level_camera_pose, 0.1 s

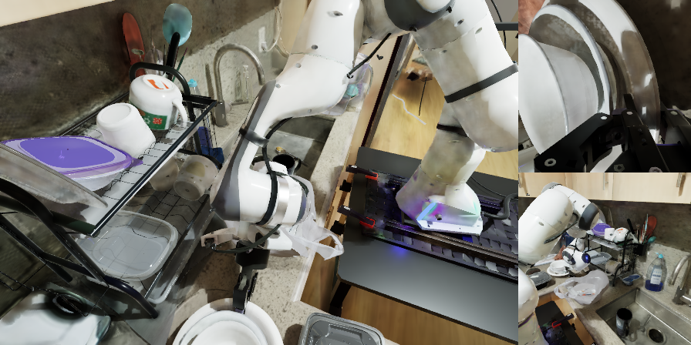R -42 625 196, -21 67 -71, 18 74 65, 19. Camera 797, 0 69 73, 100 0 0
R489656299479567429518574565019

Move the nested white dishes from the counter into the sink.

R490656299480567429519574564000
